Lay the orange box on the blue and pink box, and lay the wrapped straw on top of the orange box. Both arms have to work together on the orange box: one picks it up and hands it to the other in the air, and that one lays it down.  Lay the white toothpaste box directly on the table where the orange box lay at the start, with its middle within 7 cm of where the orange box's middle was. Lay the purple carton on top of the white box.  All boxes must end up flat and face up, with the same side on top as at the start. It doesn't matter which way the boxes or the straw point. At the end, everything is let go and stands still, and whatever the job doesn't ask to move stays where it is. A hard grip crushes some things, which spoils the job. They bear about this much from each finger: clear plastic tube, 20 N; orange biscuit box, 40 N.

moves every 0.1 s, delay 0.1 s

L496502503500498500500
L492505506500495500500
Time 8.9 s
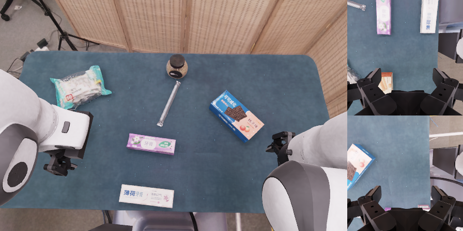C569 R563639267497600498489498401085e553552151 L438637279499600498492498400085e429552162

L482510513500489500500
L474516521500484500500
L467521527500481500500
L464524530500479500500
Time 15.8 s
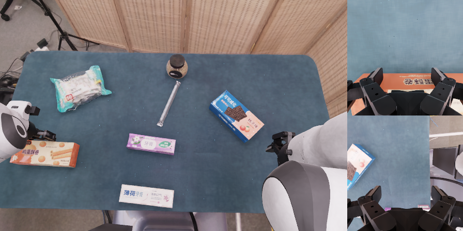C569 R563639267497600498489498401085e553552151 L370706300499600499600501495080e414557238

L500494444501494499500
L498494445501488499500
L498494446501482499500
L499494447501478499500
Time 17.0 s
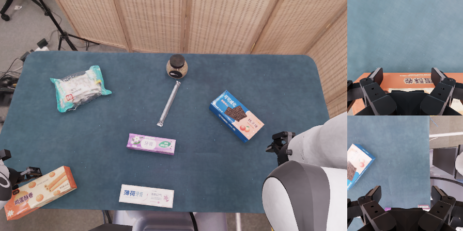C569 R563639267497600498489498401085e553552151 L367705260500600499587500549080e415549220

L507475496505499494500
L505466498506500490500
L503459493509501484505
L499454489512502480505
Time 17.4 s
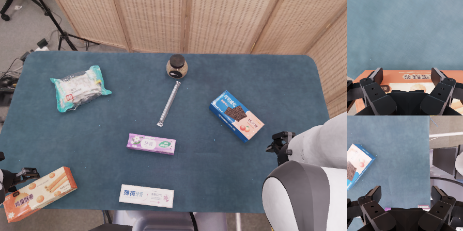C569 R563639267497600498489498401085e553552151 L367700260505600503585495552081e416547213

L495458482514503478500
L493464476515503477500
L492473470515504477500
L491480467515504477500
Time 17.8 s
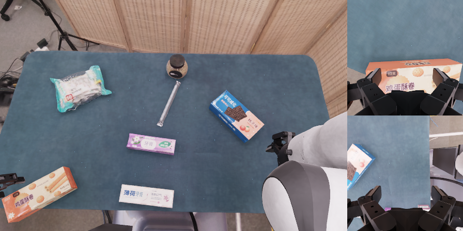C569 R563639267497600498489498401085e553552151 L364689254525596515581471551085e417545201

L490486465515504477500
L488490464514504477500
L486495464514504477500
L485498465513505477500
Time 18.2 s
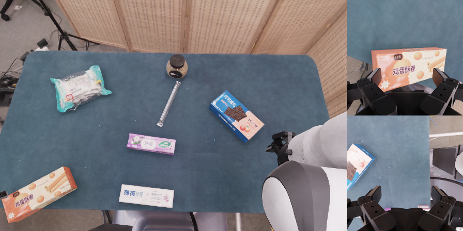C569 R563639267497600498489498401085e553552151 L361684244545584530571446545085e413547201

L486504467513505476500
L487508469513505476500
L488514473514505475500
L490517475514505475500
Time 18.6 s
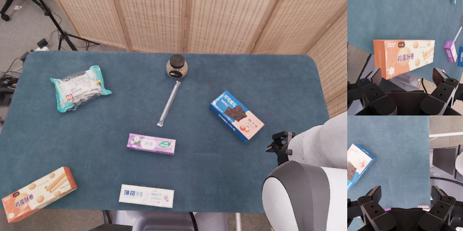C569 R563639267497600498489498401085e553552151 L357682234562568540557426536085e400553213

L491522480515505475500
L493525484516504474500
L494528488517504474500
L495530490518503474500
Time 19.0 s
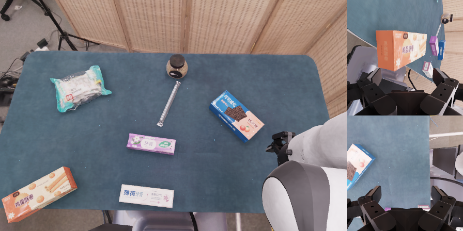C569 R563639267497600498489498401085e553552151 L354687227575548546540412527085e381568222

L496530493518502475500
L497528495517502478500
L497523497515501481500
L497514499513501486500
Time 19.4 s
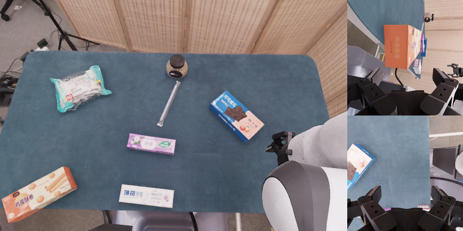C569 R563639267497600498489498401085e553552151 L354697225583525549520403516085e365587222

L496508501511501488500
L497504502511500490500
L497502502510500491500
L498502502510499491500
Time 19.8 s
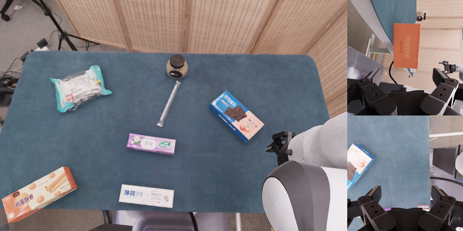C569 R563639267497600498489498401085e553552151 L353702224586514549510401510085e358598220

L499502501510499492500
L499502501510499491500
L499501501510499492500
L499498501509498493500
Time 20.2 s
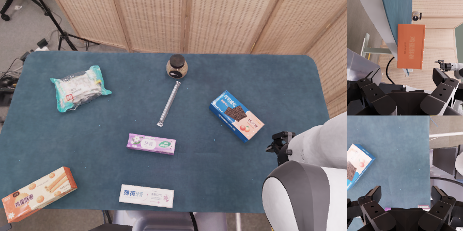C569 R563639267497600498489498401085e553552151 L353705224587508549505400507085e356604219

L499496501508498495500
L499493501507498496500
L499491501507498497500
L499490502507498497500
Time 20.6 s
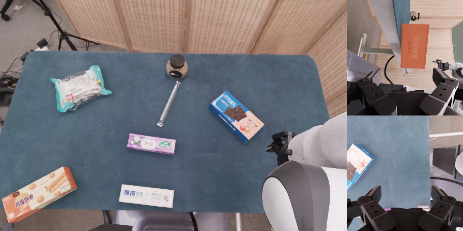C569 R563639267497600498489498401085e553552151 L353707224587505549503400506085e355607218

L500490502507498497500
L500493501505499497500
L500496500504499498500
hold
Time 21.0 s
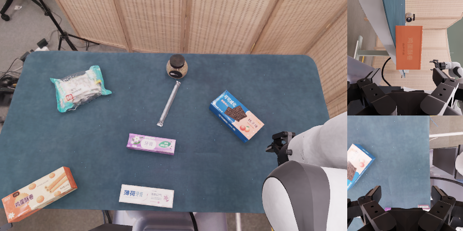C569 R563639267497600498489498401085e553552151 L353704225586501551500400501085e354608216

hold
hold
hold
hold
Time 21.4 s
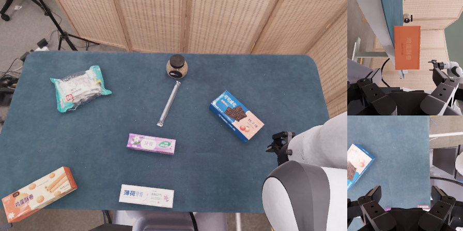C569 R563639267497600498489498401085e553552151 L353704225586499551500400499085e354608216

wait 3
L504499502
L507499505
L513499510
L519498515
L524498517
L526498518
L526498518498499503500
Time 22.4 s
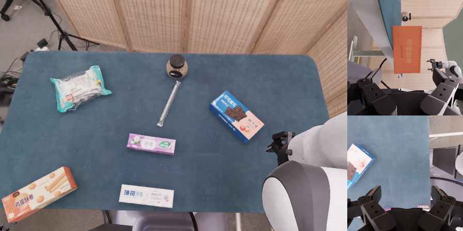C569 R563639267497600498489498401085e553552151 L357704228587497550497400499085e355608218

L525499518498498504500
R500501502499501501500 L522499516498497504500
R499501503498502502500 L519499515498497504500
R498502507497503504500 L514499511498497504460
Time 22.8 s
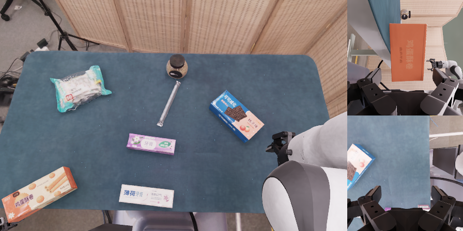C569 R563639267497600498489498401085e553552151 L363704231587496548496400499085e356605221

R497503511495505506500 L509500508499497504460
R496505516492508508500 L506500507499497504461
R495506519490509510500 L504501506499497504471
R494507521488511511500 L503501506498497504480
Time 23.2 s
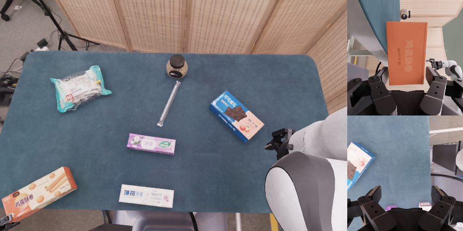C569 R562639269493600496486495401085e554550155 L365703232587496549496400499059e357604222

R493507522487511512500 L503502506498497504489
R492508522487511512500 L503499505499498503500
R491508522487511512500 L502499504
R491508521487511512500 L501494503
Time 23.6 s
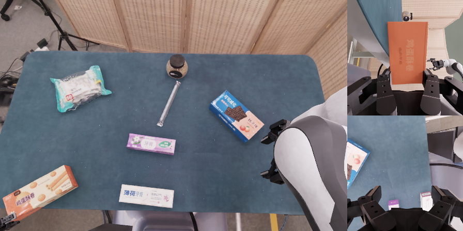C569 R561641274481598488478484404085e556546167 L365704233586499551499400499044e358602222

R490507520487511512500 L501489502
R490507519487511512500 L500478501
R489507519487511511500 L499467499
R488507518487511511500 L500457499
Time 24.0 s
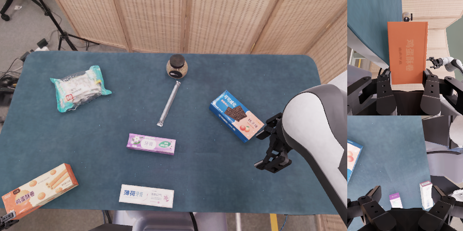C569 R558643279469593481471472408085e557544179 L366701234586500551501400499044e359598222

R488507518487511511500 L501449499
R488507517487511512500 L504445502498502498500
R488508517487511512500 L507443506498503497500
R488508517487511512500 L511447513499505496500
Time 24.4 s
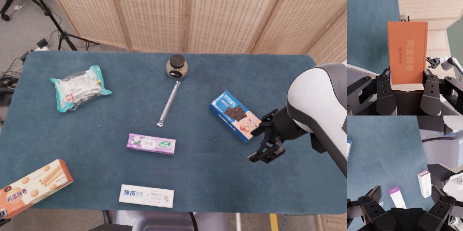C569 R555646283457587476466460415085e559544190 L366690237585502552503400499044e364588222

R487508516487511512500 L515451519499506496500
R487508516487511512500 L519461525499507496500
R487508515487511512500 L520468530498507496500
R487508515487511512500 L519474533498507496500
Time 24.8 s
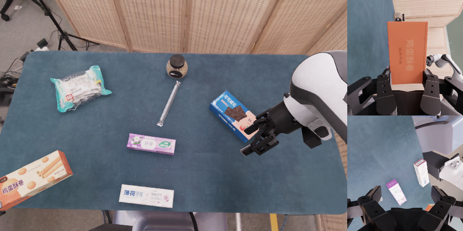C569 R551648287445579472463447423085e560545199 L370678244588502548503400499044e371578224

R487508515487511512500 L518480537498506496500
R487508514487511512500 L518485539499506497500
R488508514487510511500 L516488538498506497500
R488508513488510511500 L516490538498505498500
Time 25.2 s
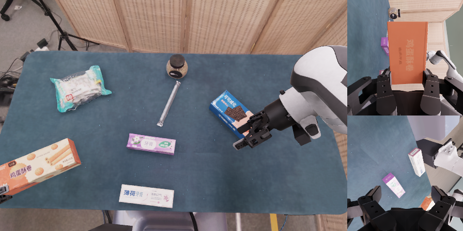C569 R546651290434569471462436433085e562547207 L377673256591501542502400498044e378573228

R487508513488510512500 L516491538498505498500
R486508512488511512500 L518491537498505499500
R486509512487511512500 L519491536498506499500
R487509511487511512500 L522492534498506499500
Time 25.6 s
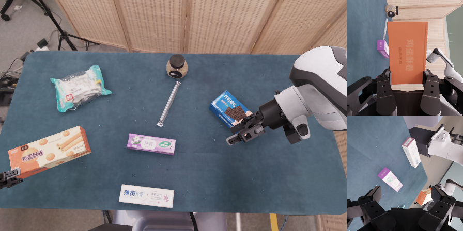C569 R542653292424559472463426443085e563549214 L383671268593501537501400498044e382571232

R486509511488510512500 L525492533498506499500
R486509511488510512500 L528492531498506498500
R486508511488510512500 L530493529498506498500
R485508511488510513500 L532493526498506499500
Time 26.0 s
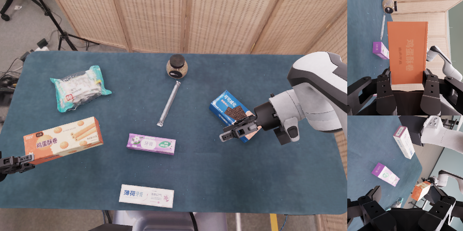C569 R537656294416548474467417455085e564552220 L393670278595501530501400499044e387569235

R485509511488510513500 L533494523498506499500
R485509510488510513500 L535493521498506499500
R484510509487510512500 L536493519498506499500
R483510508487511512500 L537494517498506499500
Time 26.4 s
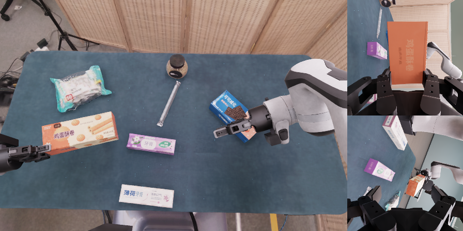C569 R532659296409536479473410466085e565555226 L405669285597501523501400499044e392567238

R482510507488511512500 L538494515499506499500
R482510505488511513500 L539494513499506499500
R482509504488510513500 L539495512499505499500
R482509503488510513500 L540495511498505499500
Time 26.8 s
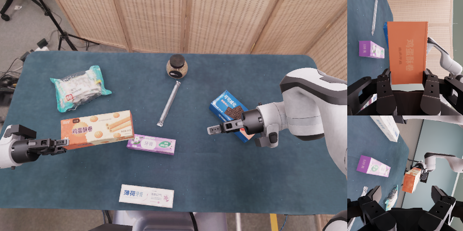C569 R527662298404524485479405478085e565558231 L419668289599501516501400499044e398565240

R481509504488511513500 L540495510498505499500
R481509504488511513500 L540495509499505499500
R482509503488510513500 L540495508499505499500
R485508502489509512500 L540495507499505499500
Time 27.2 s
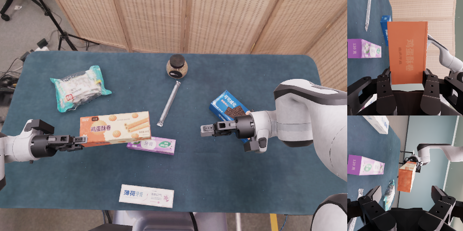C569 R521665299401513493488401489085e566561235 L433669291599501510501400499044e403563241

R487507502490508511500 L540495507499505499500
R491505503492507509500 L539496506499505499500
R493503503494505507500 L536496506499504499500
R496501503495504506500 L527495506499503499500
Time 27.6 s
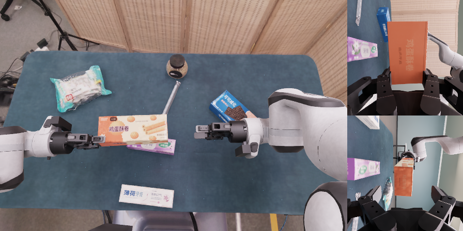C569 R517668300400504499496400496085e566564238 L447669292600501504501400499044e408562242

R498499502496503504500 L521495507499503499500
R499498502497503504500 L515495507
R500498501497502503500 L512495508
R500498501497502503500 L510495508499501499500
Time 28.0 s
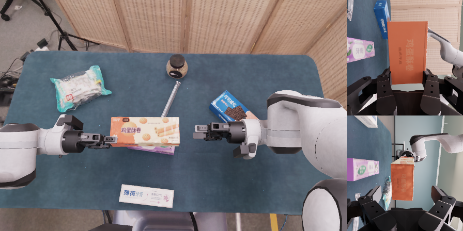C569 R517669300400503501497400498085e567565239 L456669291600501500501400499044e411561243

R500498501498502503500 L509495508
R500498501498502503500 L506494508
L505494509
L505494509499501498500
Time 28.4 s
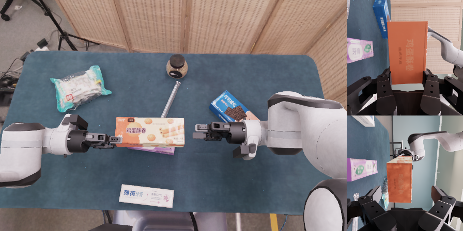C569 R517668300400501502499400500085e567565239 L459669291600502499502400500044e413561243

L505494509
L505495509
L503495509
L500495509
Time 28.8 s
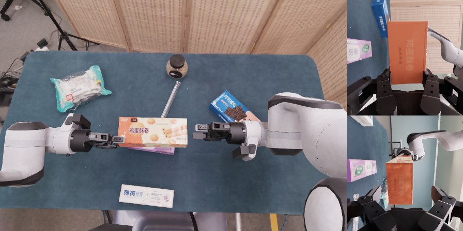C569 R517668300400500503500400500085e567565240 L461669291600501498501400500044e413561243

L498495509
L497495509
L497495509
L497495509
L497495508
